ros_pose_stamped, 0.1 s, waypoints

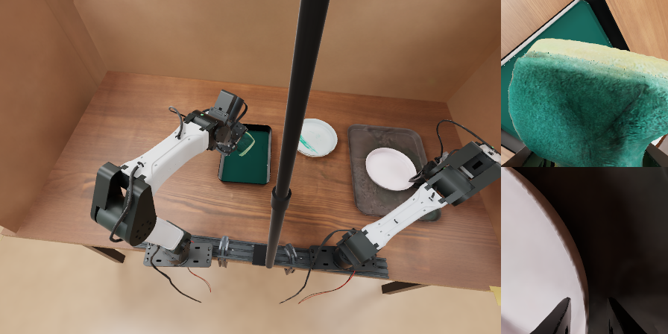R 275 -560 28, 24 33 -91, -57 -71 -41, 24. L 326 93 197, 52 -19 -83, 63 -57 53, 49. Camera -185 49 870, 52 -1 -86, 2 -100 2
right_pose: {position: {x: 0.2746, y: -0.5596, z: 0.0279}, orientation: {x: -0.923, y: 0.324, z: -0.060, w: 0.200}}
right_gripper: {position: 0.0239}
left_pose: {position: {x: 0.3264, y: 0.0926, z: 0.1967}, orientation: {x: 0.861, y: 0.417, z: 0.204, w: 0.208}}
left_gripper: {position: 0.0492}

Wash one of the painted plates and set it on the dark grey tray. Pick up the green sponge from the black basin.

right_pose: {position: {x: 0.2745, y: -0.5606, z: 0.0335}, orientation: {x: -0.924, y: 0.322, z: -0.063, w: 0.197}}
right_gripper: {position: 0.0249}
left_pose: {position: {x: 0.3268, y: 0.0926, z: 0.1970}, orientation: {x: 0.861, y: 0.417, z: 0.206, w: 0.207}}
left_gripper: {position: 0.0442}
